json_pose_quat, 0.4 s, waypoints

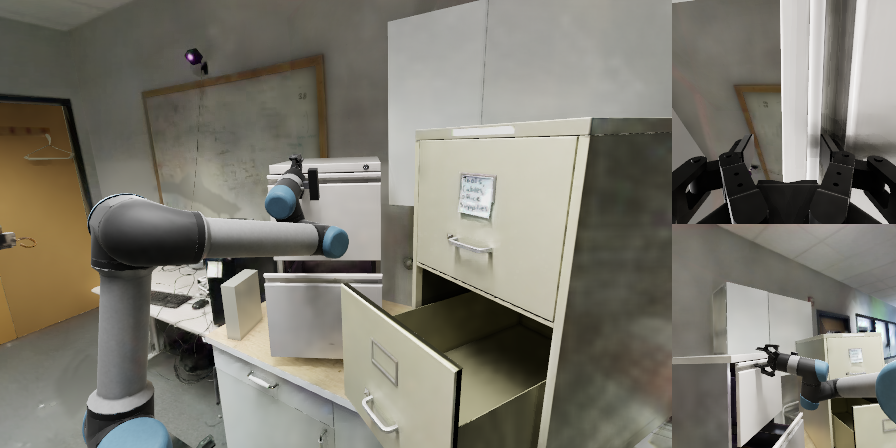R 671 124 665, 88 43 21, 19 10 -98, 58. Camera -200 -565 749, 82 52 -24, 53 -85 -4
{"arm": {"position": [0.671, 0.124, 0.665], "rotation": [0.663, -0.532, 0.333, -0.407], "gripper": 0.058}}

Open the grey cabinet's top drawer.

{"arm": {"position": [0.652, 0.114, 0.662], "rotation": [0.664, -0.527, 0.328, -0.416]}}
